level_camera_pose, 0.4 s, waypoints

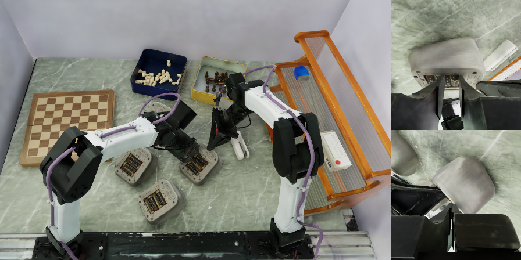R 92 883 474, -55 82 -15, 83 55 0, 0. L 39 905 448, 34 91 22, 61 -40 68, 22. Camera 968, 4 86 51, 100 -5 0
R523721369445582485583555500000 L510726362534591522561460568022

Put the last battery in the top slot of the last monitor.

R527727370451586486587550501000 L513714362543585530557449564022
